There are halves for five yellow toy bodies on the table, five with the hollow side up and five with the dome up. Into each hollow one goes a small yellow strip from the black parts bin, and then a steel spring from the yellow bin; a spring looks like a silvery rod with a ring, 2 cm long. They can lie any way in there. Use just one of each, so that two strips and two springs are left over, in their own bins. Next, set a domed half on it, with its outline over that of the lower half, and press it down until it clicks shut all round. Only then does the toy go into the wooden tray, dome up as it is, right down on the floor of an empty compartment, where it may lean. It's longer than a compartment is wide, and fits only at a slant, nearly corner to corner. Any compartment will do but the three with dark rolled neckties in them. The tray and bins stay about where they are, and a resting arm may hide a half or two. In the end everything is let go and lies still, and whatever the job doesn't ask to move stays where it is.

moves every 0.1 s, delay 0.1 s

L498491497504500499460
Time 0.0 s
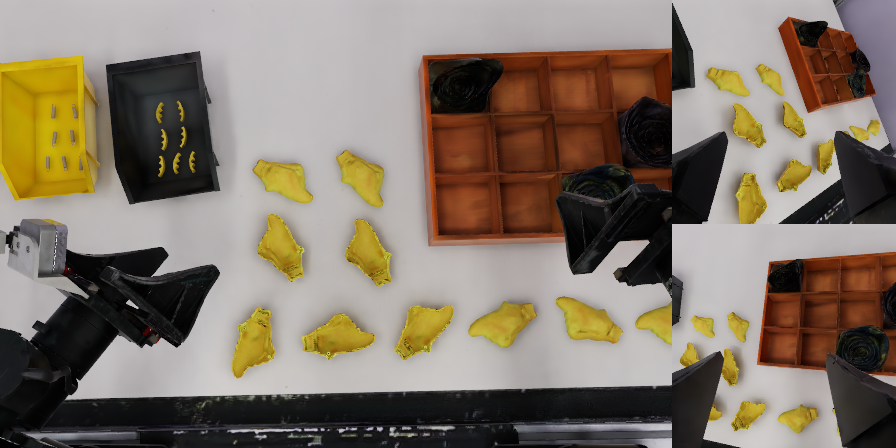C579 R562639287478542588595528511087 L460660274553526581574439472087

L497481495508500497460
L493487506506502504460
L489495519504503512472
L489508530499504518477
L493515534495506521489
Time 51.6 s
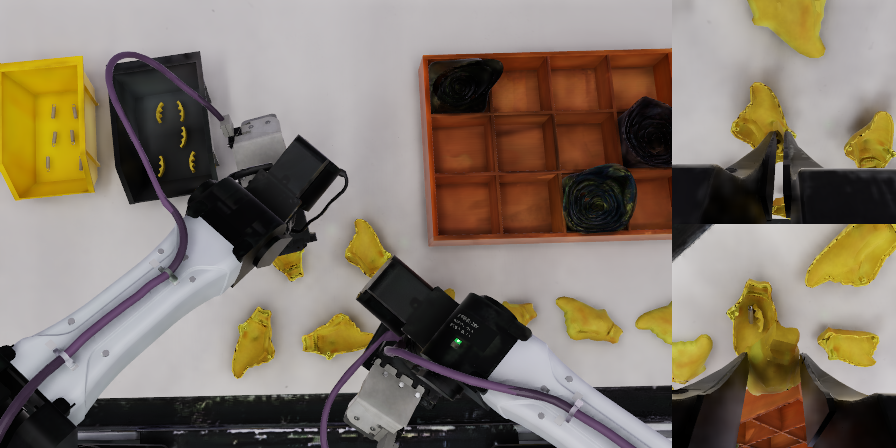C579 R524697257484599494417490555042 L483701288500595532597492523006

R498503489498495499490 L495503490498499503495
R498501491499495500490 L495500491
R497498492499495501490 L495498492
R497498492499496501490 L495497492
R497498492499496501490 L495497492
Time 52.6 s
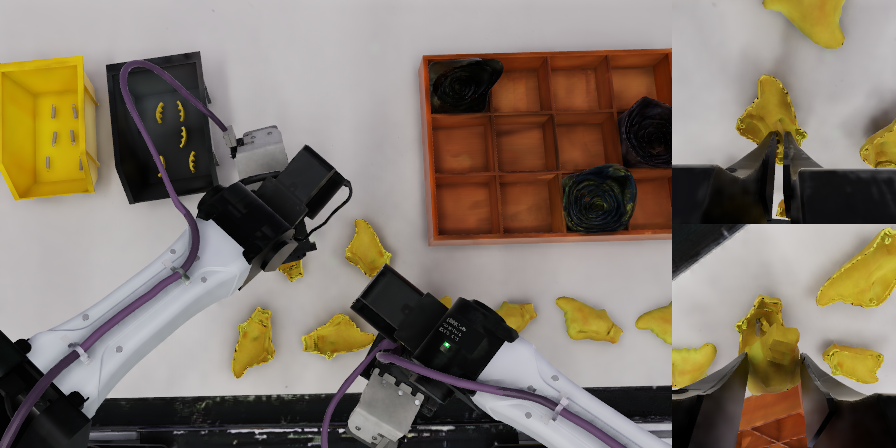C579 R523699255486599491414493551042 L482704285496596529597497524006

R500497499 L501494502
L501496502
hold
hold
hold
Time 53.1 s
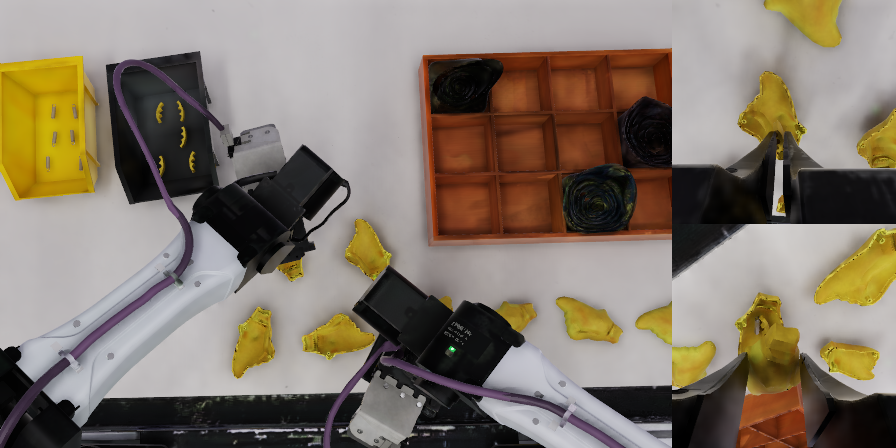C579 R523698255485599492414491550042 L482702285496595530597496524006

hold
L499506500499501501495
L498512499497501502495
L497515499497501503495
L497518498496501504495
L497518498496501504514
L497517498496501503508
L497514499497501503506
L498511499497501502500
L499511498497501502500
L498511499497501502500
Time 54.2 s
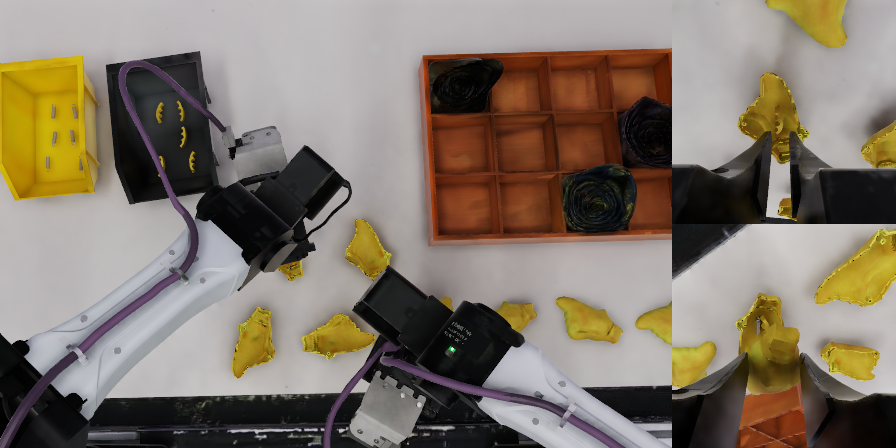C579 R523698255485599491414491550042 L481704285495596529597498524014

L499510499498501502500
L500507499
L500502500
L503490502502500497500
L505481503505500495500
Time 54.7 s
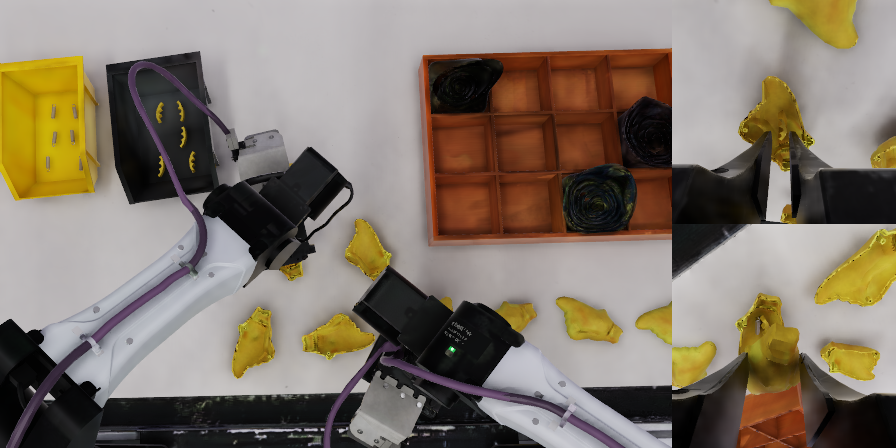C579 R523698255485599491414491550042 L481707284493596526597500523014

L504467506508500492500
L502454509511500489500
L495446515513500488504
L488447520514500488500
L478458524512500491500
L472468524510501493500
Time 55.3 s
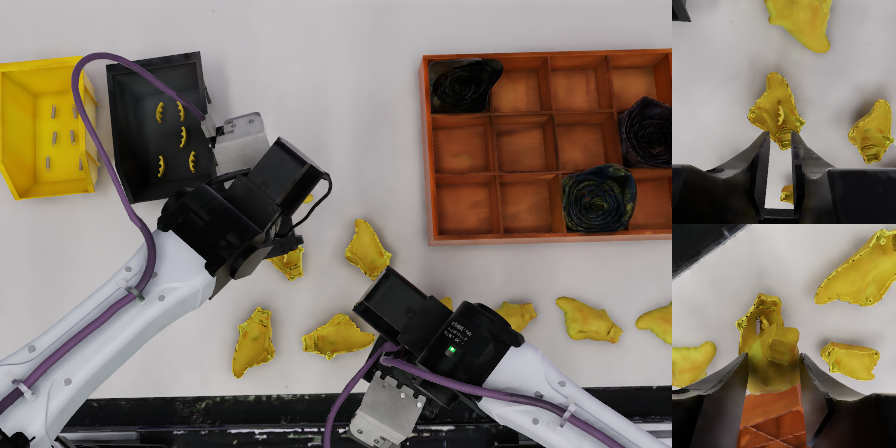C579 R523698255485599491414491550042 L479695287501593536597490523017

L470477524509502495500
L469480525508503496500
L469482526508504497500
L470482528508505497500
L469483527508505498500
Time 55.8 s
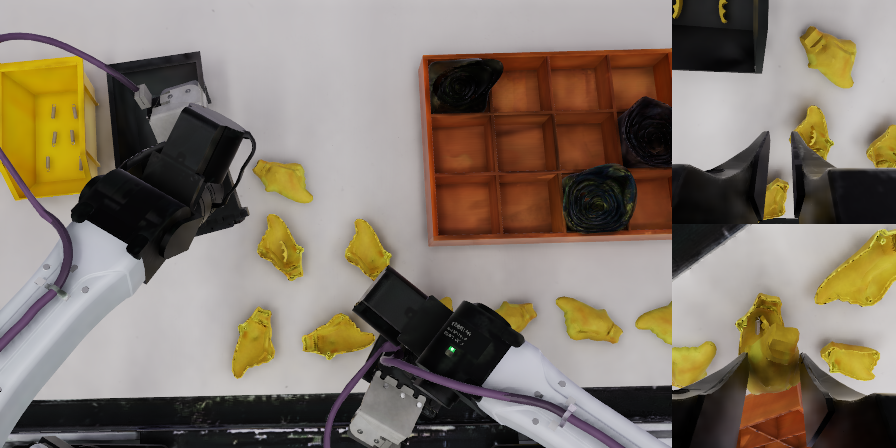C579 R523698255485599491414491550041 L464689296502591542596487524017

L469483527508505498500
L469483527508505498500
L469482528509505498500
L469481529509505499500
L470480530509505499500
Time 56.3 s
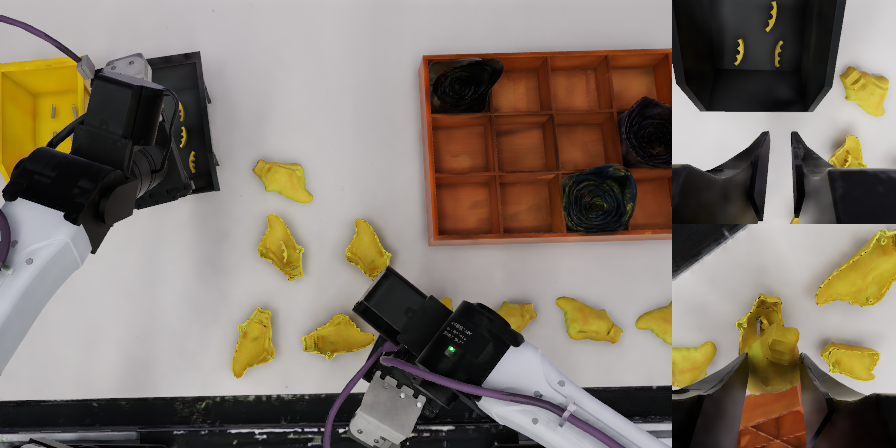C579 R523698255485599491414492550041 L448688304501590544597489522017

L470479532509505499500
L471477535509505499500
L470478538509504499500
L470481537508505500500
L469483535507505500500
